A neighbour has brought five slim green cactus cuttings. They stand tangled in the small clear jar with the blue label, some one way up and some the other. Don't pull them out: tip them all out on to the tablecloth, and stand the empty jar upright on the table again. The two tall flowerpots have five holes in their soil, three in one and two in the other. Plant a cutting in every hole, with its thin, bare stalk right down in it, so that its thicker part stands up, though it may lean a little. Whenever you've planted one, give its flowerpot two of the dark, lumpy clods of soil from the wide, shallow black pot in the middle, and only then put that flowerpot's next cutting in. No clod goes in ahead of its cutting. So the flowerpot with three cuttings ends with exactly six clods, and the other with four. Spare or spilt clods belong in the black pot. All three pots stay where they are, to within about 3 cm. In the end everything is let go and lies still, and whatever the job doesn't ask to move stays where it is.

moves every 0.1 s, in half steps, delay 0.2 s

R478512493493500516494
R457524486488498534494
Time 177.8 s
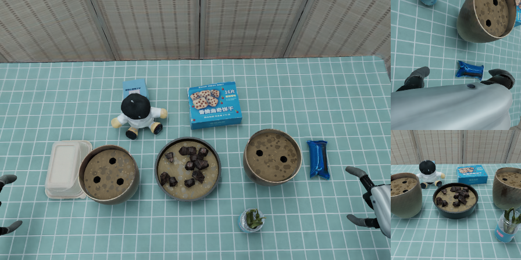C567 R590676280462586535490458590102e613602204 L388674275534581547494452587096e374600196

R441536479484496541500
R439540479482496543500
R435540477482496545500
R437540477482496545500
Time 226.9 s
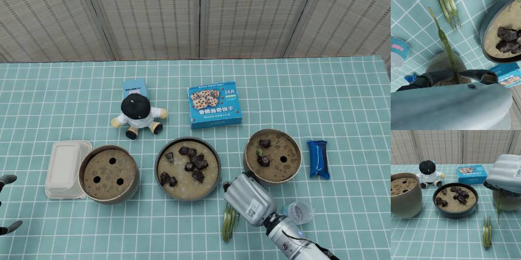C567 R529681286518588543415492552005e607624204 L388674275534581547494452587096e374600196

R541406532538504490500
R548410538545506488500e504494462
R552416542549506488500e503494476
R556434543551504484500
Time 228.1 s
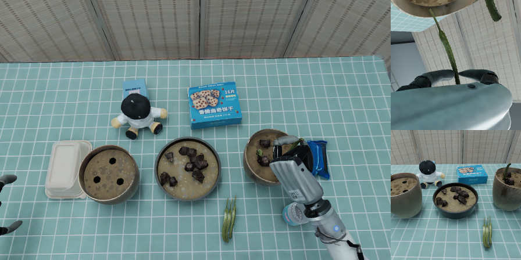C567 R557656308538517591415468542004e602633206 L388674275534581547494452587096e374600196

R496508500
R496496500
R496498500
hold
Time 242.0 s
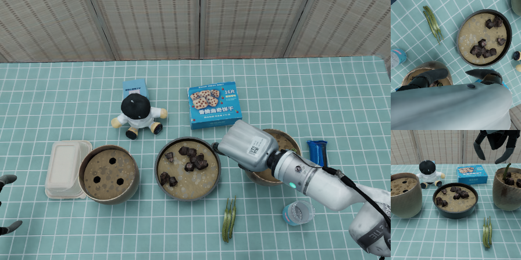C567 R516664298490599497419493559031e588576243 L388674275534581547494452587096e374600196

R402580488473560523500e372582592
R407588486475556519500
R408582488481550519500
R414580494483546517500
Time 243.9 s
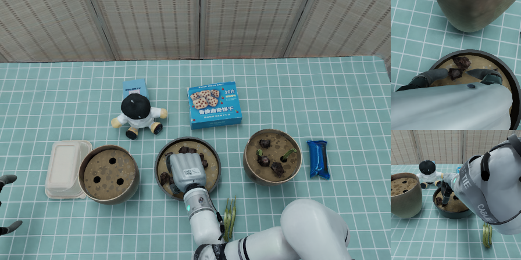C567 R479703295455589490480500598031e544618257 L388674275534581547494452587096e374600196

R500518498
R502514500500498500489
R502512500500498500489
R502508500500500500472
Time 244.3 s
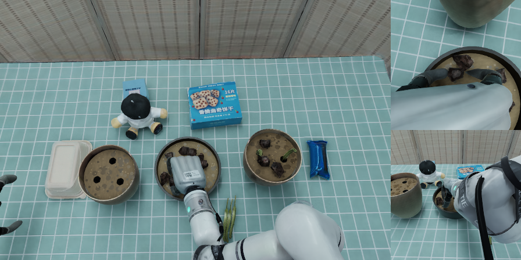C567 R479707295455589490479500598031e544621255 L388674275534581547494452587096e374600196

R500504498500500500477
R500502498500500500483
R502500500500500500483
R502500500500500500483
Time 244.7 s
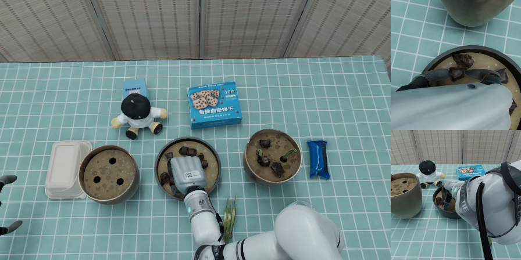C567 R479708295455589490479500598023e544621256 L388674275534581547494452587096e374600196

R510478502
R516458503500502498490
R535432514502504492490
R549418514502504490490
R561414521502506490490
R565420517503506488490
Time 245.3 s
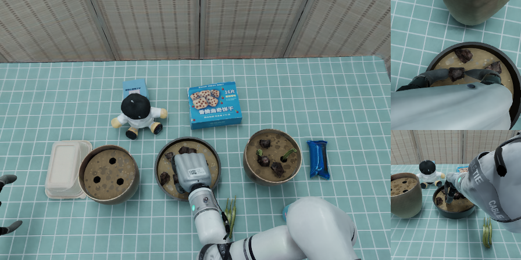C567 R486696296460591491480501598023e549612258 L388674275534581547494452587096e374600196

R569422517503504488490
R571424519503504488490
R573430521503506486490
R571438519501506486490
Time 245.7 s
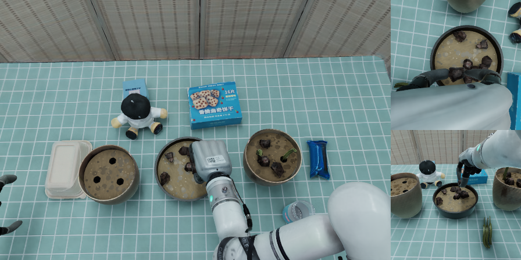C567 R500681300468594494483501599023e557597260 L388674275534581547494452587096e374600196

R555452514500504490490
R542464510502504494490
R520482503
R508494502
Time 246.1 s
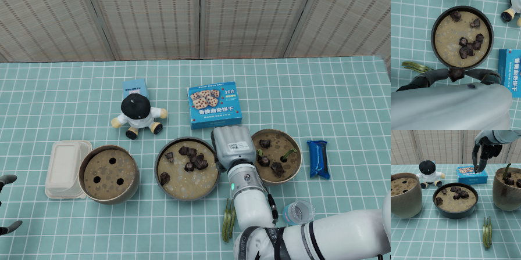C567 R512671303475597495487501599023e563586259 L388674275534581547494452587096e374600196

hold
hold
R534480508500502494490
R565458515501504488490
R577456519503506486490
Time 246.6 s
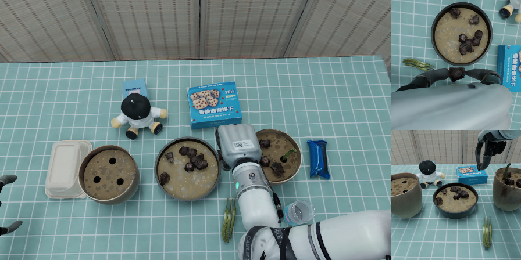C567 R515669303477597495487502599023e566582257 L388674275534581547494452587096e374600196

R567468515503504488490
R565476513501504488490
R569486515501506488490
R571496515501506488490
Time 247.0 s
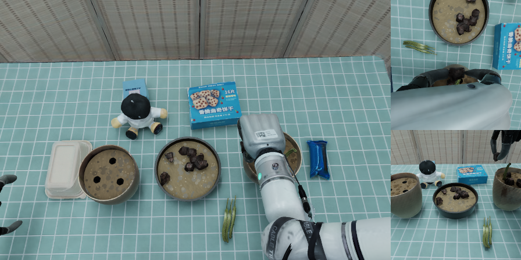C567 R529662307487599498491501600023e572574253 L388674275534581547494452587096e374600196

R569500515501506488490
R561518517502504490490
R555540514502504490490
R546544506500504492490
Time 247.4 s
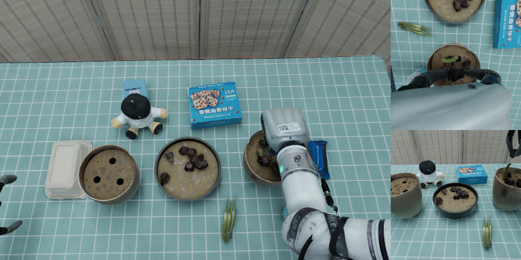C567 R542662310494600500494500600023e576573250 L388674275534581547494452587096e374600196

R530550505500502494490
R522562507
R516560501498502496490
R512548501
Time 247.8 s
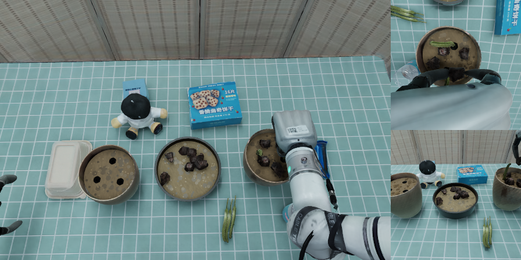C567 R549671312498600500496500600023e578579252 L388674275534581547494452587096e374600196

R504540502
R504534500
R502524500
R502510500502500500518
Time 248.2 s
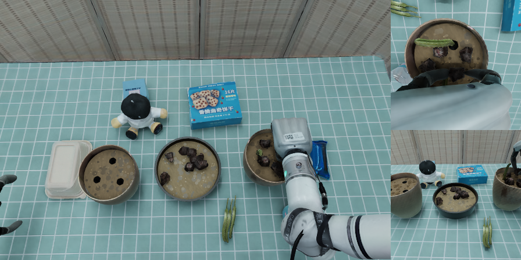C567 R551682312500600499497501600023e577588254 L388674275534581547494452587096e374600196

R502504500502500500518
R500500500500500500515
R500500498500500500505
hold
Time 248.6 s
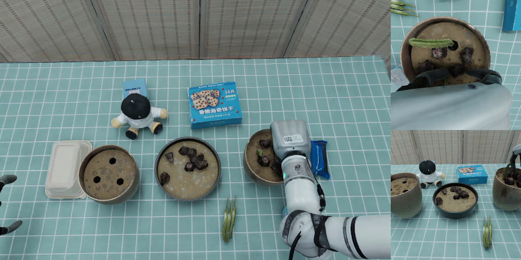C567 R551683312500600500497500600028e577590254 L388674275534581547494452587096e374600196

hold
hold
R500484500
R500468500
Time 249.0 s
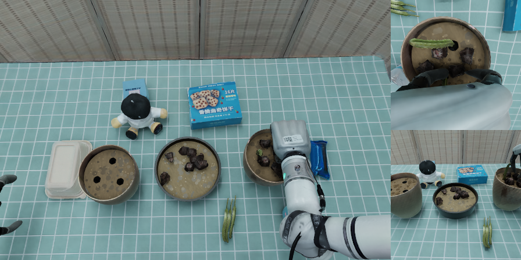C567 R551683312500600500497500600029e577588254 L388674275534581547494452587096e374600196

R498444504
R496434502
R496454502
R496484502
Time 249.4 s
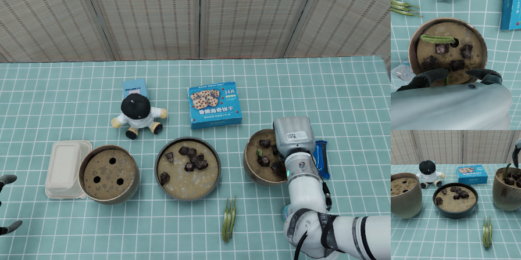C567 R551674312500600500497500600029e578583253 L388674275534581547494452587096e374600196

hold
hold
hold
R492464496500488500500
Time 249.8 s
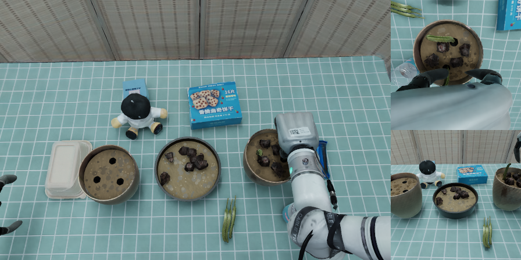C567 R551672312500600500497500600029e579577250 L388674275534581547494452587096e374600196

R484428491498478500500
R475412485500466500500
R467418475500458500500
R466452462498452498487
R466482456498450498487
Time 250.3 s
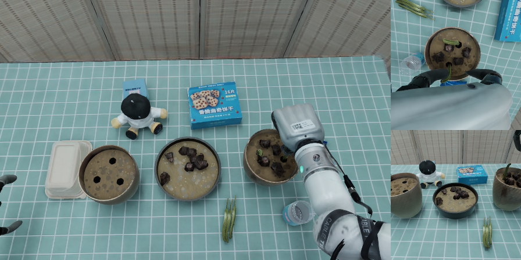C567 R546657308500600499474501597029e584566241 L388674275534581547494452587096e374600196

R467520442496450498494
R469540439498450498500
R469564433498450498500
R469576431498452498500
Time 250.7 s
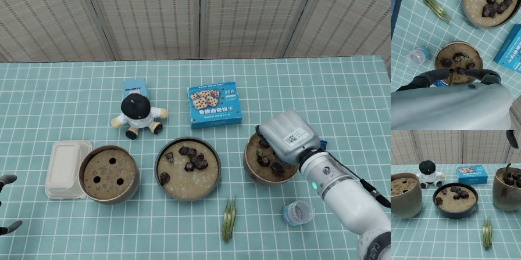C567 R538658298502600498442502582021e593565231 L388674275534581547494452587096e374600196

R471584431498456498500
R475584435498460498500
R477586437498464500500
R479588437498466500500
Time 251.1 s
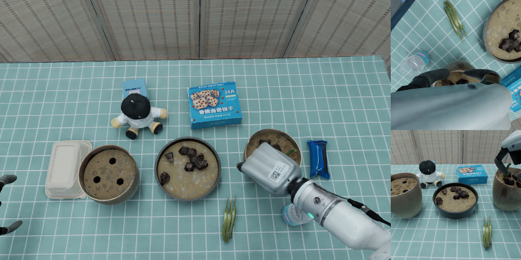C567 R532674285503600498419504559021e603581228 L388674275534581547494452587096e374600196

R481590439500468498500
R485590441502470496500
R483588443502472496500
R480586445502472498500
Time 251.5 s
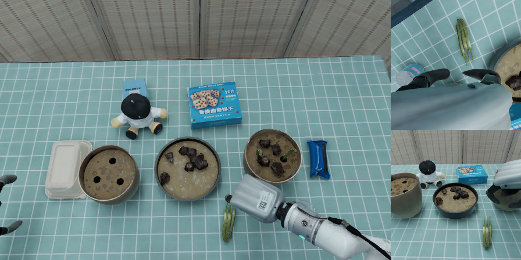C567 R528692272504600497409505540021e607598226 L388674275534581547494452587096e374600196

R484570459500480500500
R489554471500486500500
R495526488
R496508494
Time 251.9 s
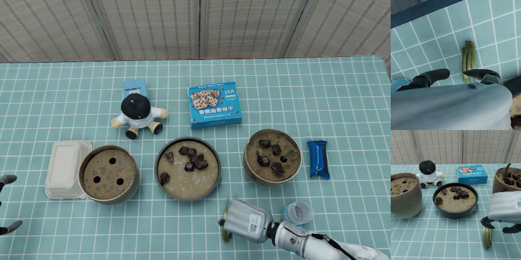C567 R526706264505600498404506527021e603606231 L388674275534581547494452587096e374600196

hold
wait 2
R498518500
R496538502
R498540500
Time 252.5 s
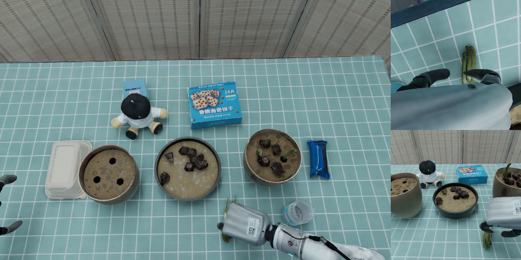C567 R525708263505600499404505526021e602608232 L388674275534581547494452587096e374600196

R498528498
R500516500
R500512500
R502506498
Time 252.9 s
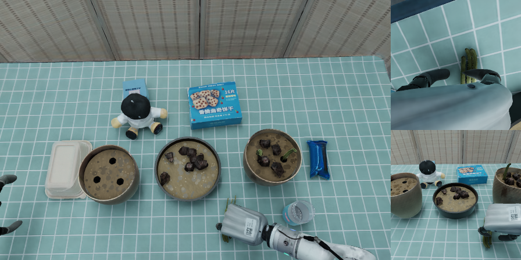C567 R525714263505600498404506526021e600613233 L388674275534581547494452587096e374600196

R506504496
R520502493
R533502489
R536504492
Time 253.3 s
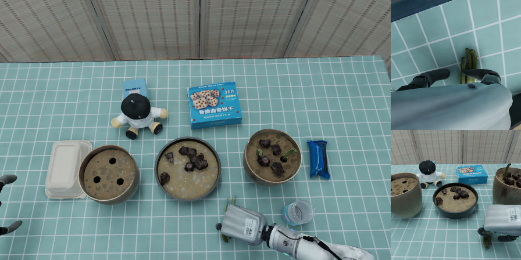C567 R526715263504600498403505526021e600613233 L388674275534581547494452587096e374600196

R534502492
R522496495
R510490496
R484474503
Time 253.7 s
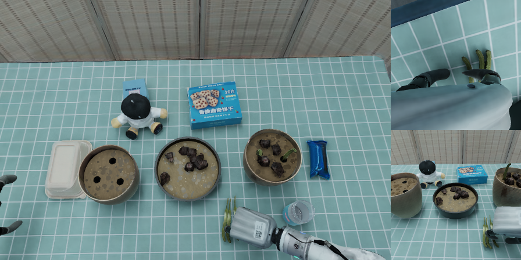C567 R532715262505600499403505526021e601611232 L388674275534581547494452587096e374600196

R467464511
R474474509
R492492502
hold
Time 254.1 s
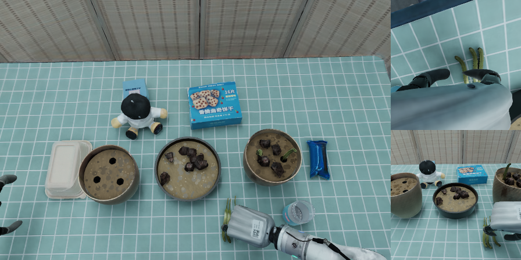C567 R527709263505600499403505526021e602609232 L388674275534581547494452587096e374600196

hold
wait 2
R500506506500490500500
R497512512500478500500
R495516516502474498500
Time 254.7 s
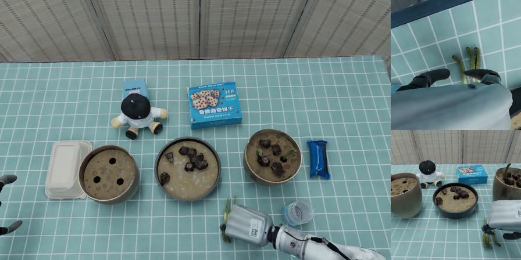C567 R528710263505600497403505524021e600608235 L388674275534581547494452587096e374600196

R493518512502478500500
R494520508502484500500
R496522504502490500500
R498518500
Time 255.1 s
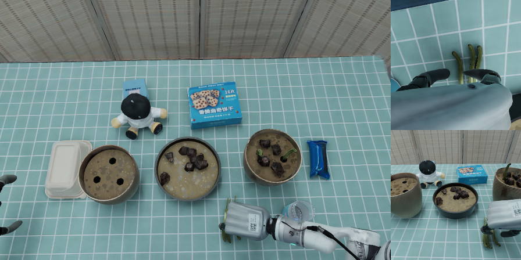C567 R527713266505600499401506510021e594608241 L388674275534581547494452587096e374600196

R500514498
R502510496
R506508496
R518506495
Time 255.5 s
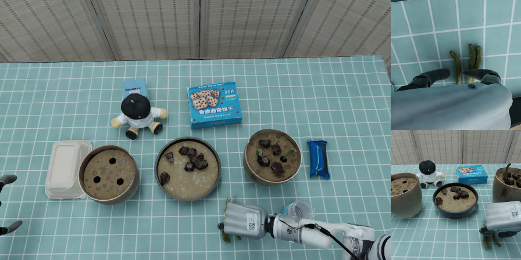C567 R526715266504600500400504508020e593610242 L388674275534581547494452587096e374600196

R528506495
R534508496
R530504497
R520498497
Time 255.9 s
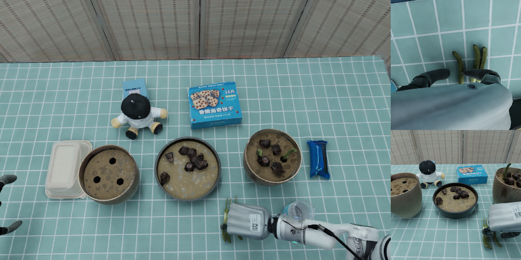C567 R529715266504600500400504508020e593610242 L388674275534581547494452587096e374600196

R512494497
R498474498
R490458500
R490468504
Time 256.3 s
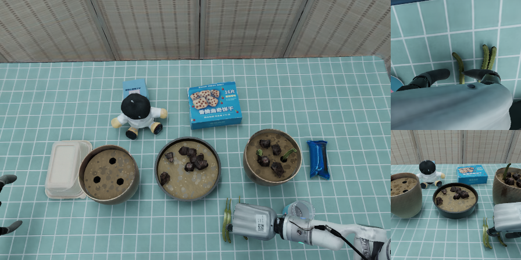C567 R532713265505600499400506508020e594608242 L388674275534581547494452587096e374600196

R498490502
hold
hold
hold
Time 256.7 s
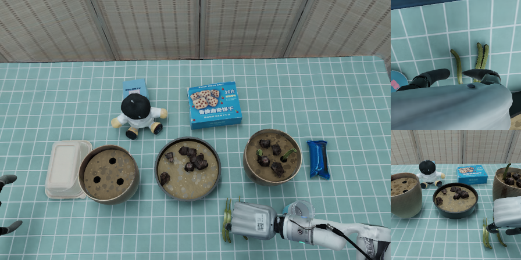C567 R530709265505600499400505508020e595605242 L388674275534581547494452587096e374600196

R498504496508492500495
R496508494516486503495
R495512488520482507500
R495514488524482507500
R497518488520484505500
R497518488516488505500
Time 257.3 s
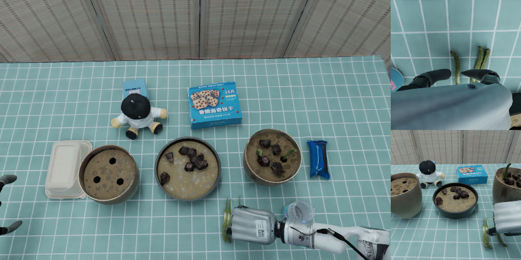C567 R530711264502599515400502497016e595609240 L388674275534581547494452587096e374600196

R496520494510490502500
R496522492506494502500
R498518498
R498516496
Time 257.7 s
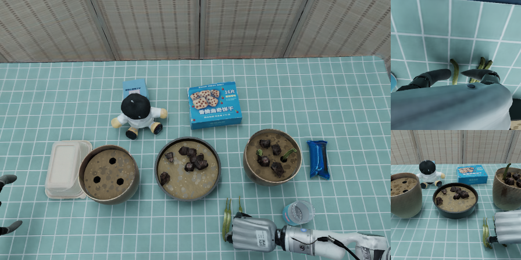C567 R529715263498597524401501490016e595615239 L388674275534581547494452587096e374600196

R500510498
R498506496
R500504496498500500487
R500504496498500500487
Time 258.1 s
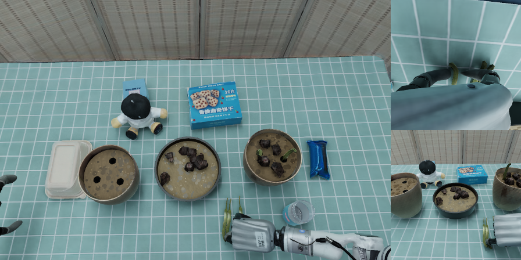C567 R529717263498597524401500489016e594617238 L388674275534581547494452587096e374600196

hold
hold
hold
R490480502496502502500
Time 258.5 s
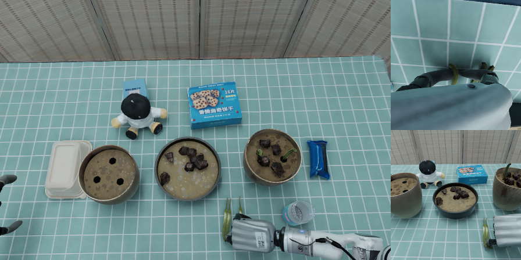C567 R529717263498597524401500490005e594616239 L388674275534581547494452587096e374600196

R480458505492504504500
R455432516484508509500
R437420523475512513500
R423414527473514515500
R423418527473516515500
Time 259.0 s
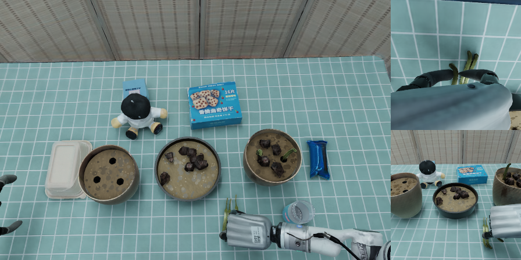C567 R521706264493599511400494496005e593609242 L388674275534581547494452587096e374600196

R421422527471516515500
R421424527471516515500
R421426527471514515500e477470519
R421428525471514515500
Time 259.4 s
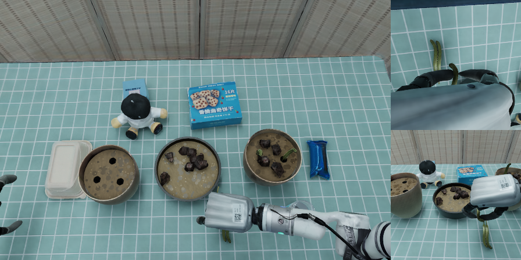C567 R505691269483598491402484510005e588600248 L388674275534581547494452587096e374600196

R421432527473516515500
R421434525471516515500
R421436525469516515500
R419436524471516515500
